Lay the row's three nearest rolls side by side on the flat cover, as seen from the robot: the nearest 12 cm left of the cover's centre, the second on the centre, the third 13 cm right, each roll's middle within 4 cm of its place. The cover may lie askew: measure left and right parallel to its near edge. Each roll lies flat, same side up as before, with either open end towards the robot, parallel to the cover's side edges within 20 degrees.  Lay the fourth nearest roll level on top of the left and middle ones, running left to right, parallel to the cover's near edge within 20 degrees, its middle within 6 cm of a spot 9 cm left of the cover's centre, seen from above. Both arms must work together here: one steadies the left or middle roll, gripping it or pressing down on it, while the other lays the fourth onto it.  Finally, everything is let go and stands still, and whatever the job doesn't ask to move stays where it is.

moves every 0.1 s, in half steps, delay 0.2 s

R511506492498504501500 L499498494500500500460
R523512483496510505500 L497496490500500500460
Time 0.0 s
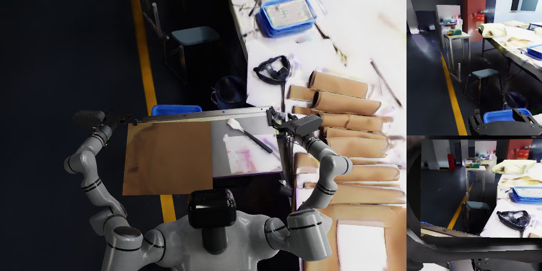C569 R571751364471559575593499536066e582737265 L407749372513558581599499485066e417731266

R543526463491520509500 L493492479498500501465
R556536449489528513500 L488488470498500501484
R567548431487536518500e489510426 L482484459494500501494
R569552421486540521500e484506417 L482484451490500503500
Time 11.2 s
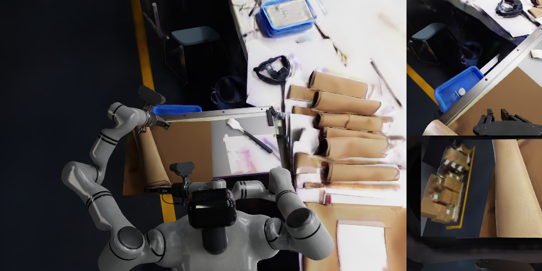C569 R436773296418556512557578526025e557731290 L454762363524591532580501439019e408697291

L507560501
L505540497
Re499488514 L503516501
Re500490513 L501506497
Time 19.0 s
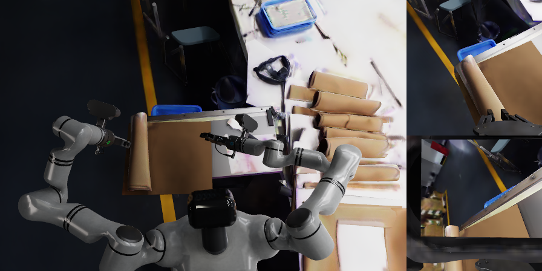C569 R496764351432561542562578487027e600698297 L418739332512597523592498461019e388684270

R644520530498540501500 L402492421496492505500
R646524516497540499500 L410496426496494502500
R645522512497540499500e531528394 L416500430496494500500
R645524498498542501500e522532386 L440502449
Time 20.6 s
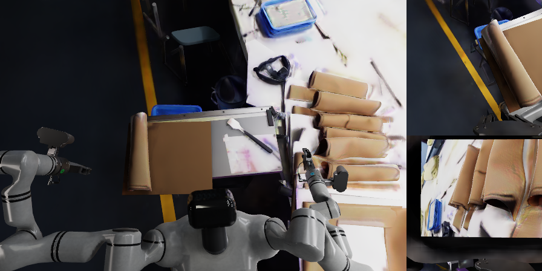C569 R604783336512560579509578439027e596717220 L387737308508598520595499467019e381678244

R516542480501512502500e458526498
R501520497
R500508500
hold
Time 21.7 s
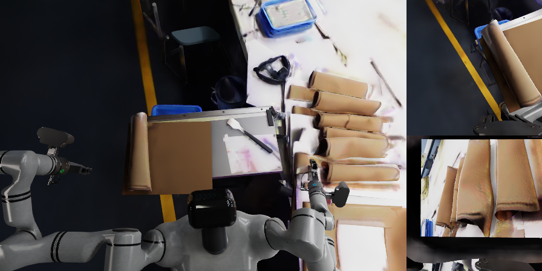C569 R613793328522560577498579439027e586722216 L387737308507598520595499467019e381678244

R571516513
R560504510
R541500507
R531498503
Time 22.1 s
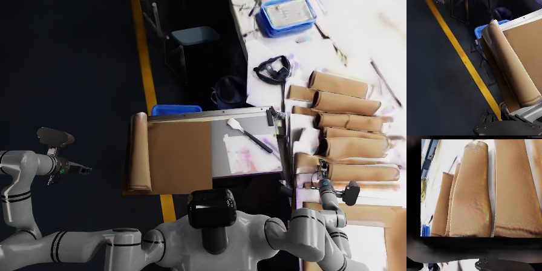C569 R625798331521561577497579438027e597719222 L387737308507598520595499467019e381678244

R514498504499498498473
R505498502499498498473
R500500500500498500484
hold
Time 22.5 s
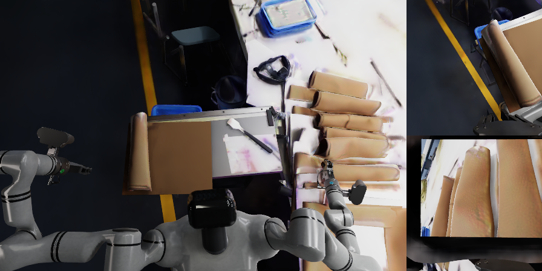C569 R630798331521560577498579439010e602716225 L387737308507598520595499467019e381678244

hold
hold
R502486499
R502472499
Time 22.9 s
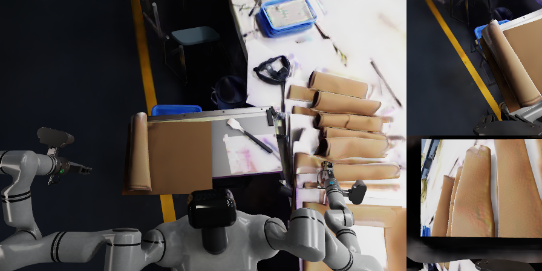C569 R630798331520560577498579439003e603715225 L387737308507598519595499467019e381678244

R503438501
R502414499
R502398499
R503398496e509452470
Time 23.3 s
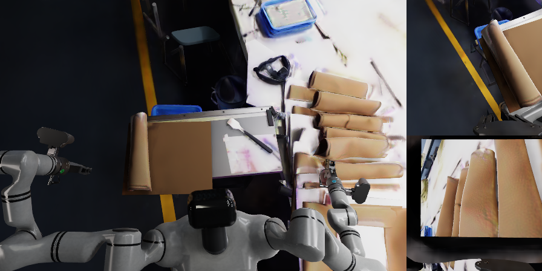C569 R630789332520561577498579438003e604711223 L387737308507598519595499467019e381678244

R503424496e505466479
R498454496
R500484496
R500490500
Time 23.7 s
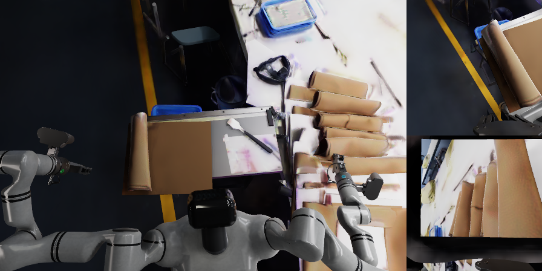C569 R630772332520560577499579438003e605703218 L387737308507598519595499467019e381678244

hold
hold
hold
hold
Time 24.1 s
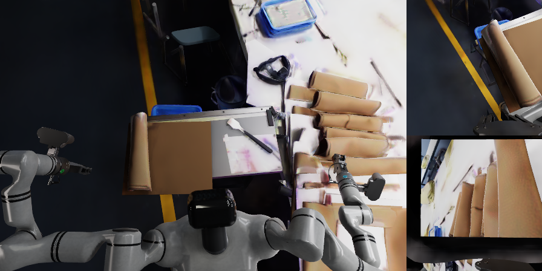C569 R631771331521561577499579438003e606701217 L387737308507598519595499467019e381678244

R496482505
R493468508
R470454532501490497498
R449450553499482498498
R415450578502472499498
R398462588503468496498
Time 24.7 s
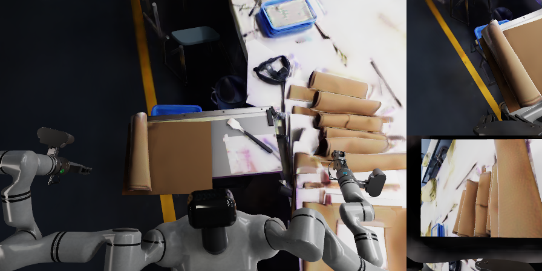C569 R626764335518561577501578438003e608700219 L387737308507598519595499467019e381678244

R381474586504466498498e521536573
R376478582504466498498e514542576
R367484570503468501498
R361486562503466501498
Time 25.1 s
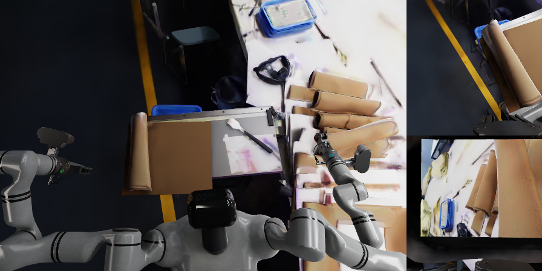C569 R606757351502560580516579441003e614701232 L387737308507598519595499467019e381678244

R360488552504466500498
R358490544504466498498e486544578
R354492532504466498498e477548574
R347492524504468503498
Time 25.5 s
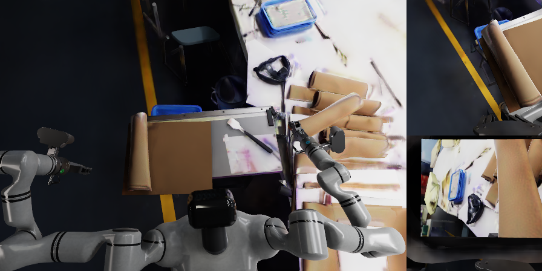C569 R579756362483559579529579447003e615708247 L387737308507598519595499467019e381678244

R348494510504468503498
R349492503503466501498
R351494490503466501498
R352494483504466500498e451540556
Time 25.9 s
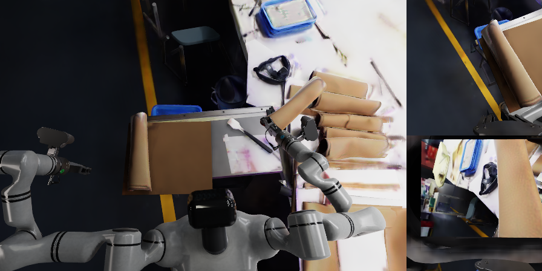C569 R550755366466558574541580456003e609716261 L387737308507598519595499467019e381678244

R354496470503466501498e445544546
R349496462502466504498
R356498449504466503498
R362498443504466503498
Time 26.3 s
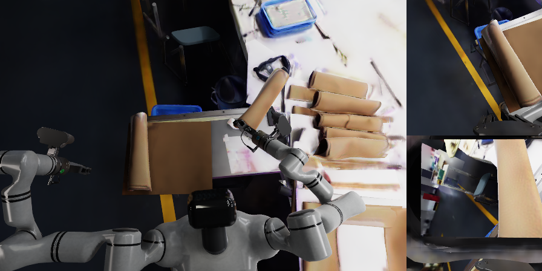C569 R521755361449557565550580468003e601722272 L387737308507598519595499467019e381678244

R368498433503466501498
R369500428503466501498e435532522
R377502417504466503498e435536510
R378504407500468504498
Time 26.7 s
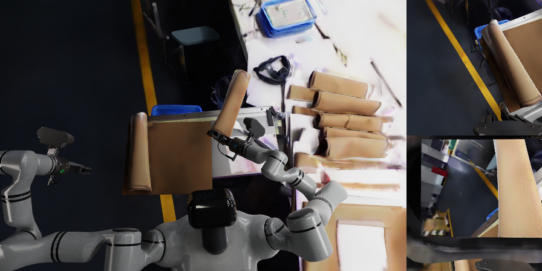C569 R494756349435556552556581483003e592726279 L387737308507598519595499467019e381678244

R389506401501468502498
R395506396502466504498
R405514388502466504498
R411518387501468502498
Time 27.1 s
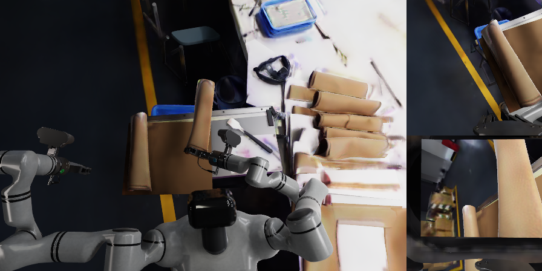C569 R471757330424555536558582497003e581731281 L387737308507598519595499467019e381678244

R421526386501468502498
R430534385502470504498
R454546416501478502498
R469550444499486503498
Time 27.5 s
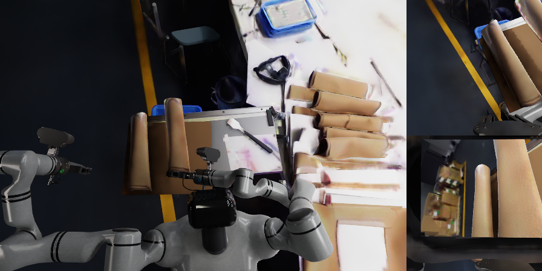C569 R453764303417554516556582513003e573734280 L387737308507598519595499467019e381678244

R484542475499494503498
R492530486e504496507
R496512497500500500515e502494512
R501504502504498498515
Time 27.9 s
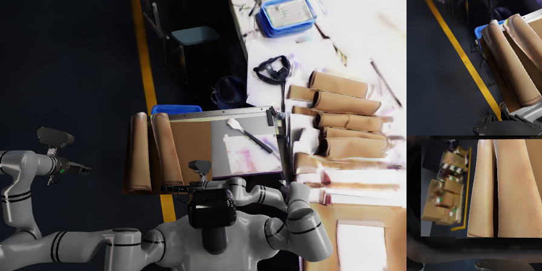C569 R450772296416553510554583516003e572736278 L387737308507598519595499467019e381678244

R499500503502500499511
hold
hold
hold
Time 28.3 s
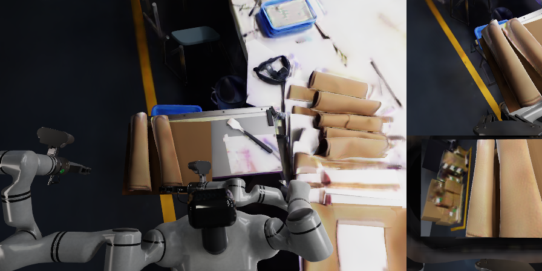C569 R449773296416553511554582517016e572735280 L387737308507598519595499467019e381678244

hold
R499502498500500500510
R500504500500500500510
R500504500500500500507
hold
